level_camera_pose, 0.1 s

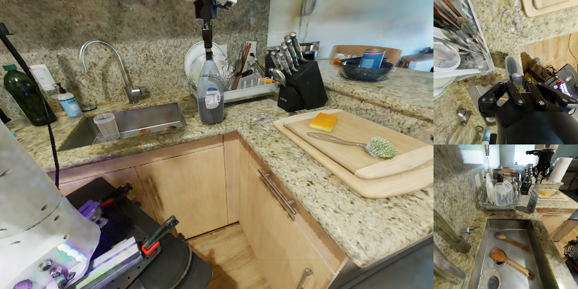R -35 88 745, -1 100 -2, 5 -2 -100, 30. Camera 516, -4 55 84, 100 7 0
R491522436499600498505498400030

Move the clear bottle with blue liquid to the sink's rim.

R491518437500600499505499400000
